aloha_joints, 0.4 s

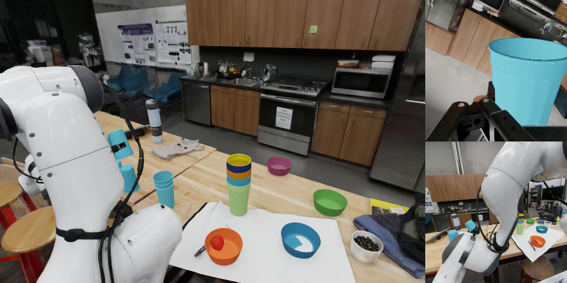R joints 80 23 -3 -120 -93 90 118, 483 -386 230, -19 -98 3, 88 -19 -43, 64. Camera -299 156 653, 47 -77 -43, -86 -51 -4
[1.390, 0.401, -0.057, -2.097, -1.625, 1.565, 2.054, 0.73]

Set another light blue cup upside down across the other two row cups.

[1.390, 0.483, -0.069, -2.010, -1.701, 1.581, 2.418, 0.46]
